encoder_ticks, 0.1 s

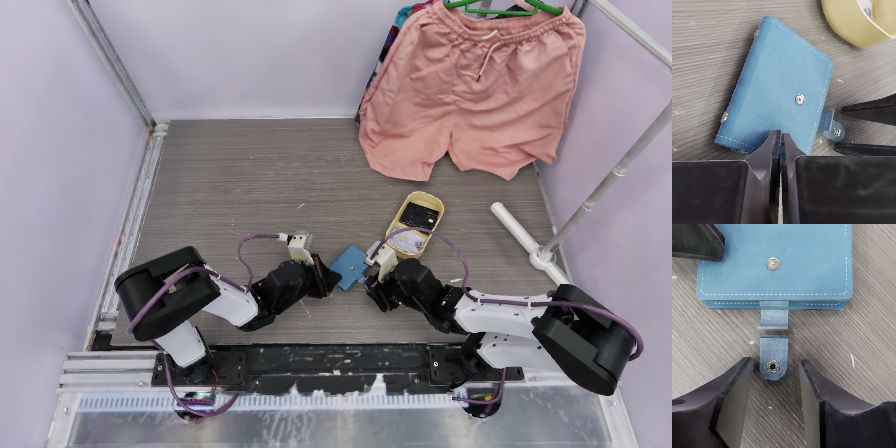R joints 50 67 11 20 2 1, 182 -94 20, 54 60 -59, 74 -67 -1, 36. L joints -57 95 18 52 -13 -45, 208 0 33, 66 -63 -41, -34 -73 59, 0. Camera -175 -11 949, 50 1 -87, -1 -100 -2
2612,2805,2170,2271,2070,2063,36,1398,3124,2252,2639,1905,1532,0

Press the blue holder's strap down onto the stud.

2612,2805,2170,2271,2070,2063,35,1398,3123,2253,2621,1906,1532,0
